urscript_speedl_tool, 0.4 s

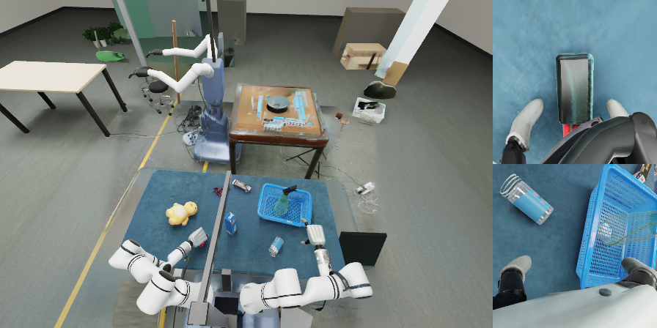R 339 1103 423, -38 82 44, 0 -47 88, 106, tips 0 67 144, -10 161 153, -14 80 84, -31 80 76, -48 86 70. L -279 1274 433, -7 100 7, 75 0 67, 70, tips 18 78 136, 33 142 146, 27 79 93, 41 82 81, 57 89 63. Camera 1304, 1 77 64, 100 -2 0

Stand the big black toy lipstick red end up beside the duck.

speedl(in_tool([0.000, 0.000, 0.000, 0.00, 0.00, 0.00]), a=5) # right
rq_move(0) # right
set_thumb([0.000, 0.000, 0.000]) # right
set_index([0.000, 0.000, 0.000]) # right
set_middle([0.000, 0.000, 0.000]) # right
set_ring([0.000, 0.000, 0.000]) # right
set_little([0.000, 0.000, 0.000]) # right
speedl(in_tool([0.000, 0.000, 0.023, 0.00, 0.00, 0.00]), a=5) # left
rq_move(187) # left
set_thumb([-0.006, 0.022, -0.018]) # left
set_index([0.002, -0.030, -0.001]) # left
set_middle([0.000, 0.000, 0.000]) # left
set_ring([0.000, 0.000, 0.000]) # left
set_little([0.000, 0.000, 0.000]) # left
